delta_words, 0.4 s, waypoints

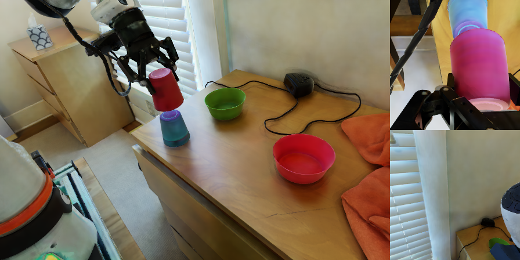R -121 270 542, 34 85 -41, 77 0 63, 66. Camera 434, -10 61 79, 99 17 0

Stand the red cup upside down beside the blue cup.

R right 75 down 14 near 79 tipnear 1 tipleft 3 close 40
